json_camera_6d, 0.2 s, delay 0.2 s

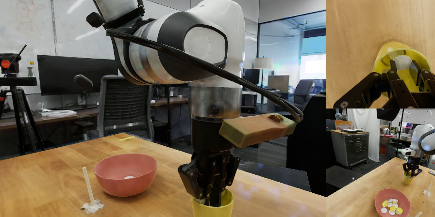R 86 178 376, -1 99 13, -83 7 -55, 28. Camera 296, -2 -99 -14
{"arm": {"position": [0.086, 0.178, 0.376], "rotation": [0.555, 0.114, -0.824, -0.831, 0.068, -0.551], "gripper": 0.028}}

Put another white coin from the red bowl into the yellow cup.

{"arm": {"position": [0.092, 0.180, 0.379], "rotation": [0.563, 0.106, -0.819, -0.826, 0.101, -0.555], "gripper": 0.043}}
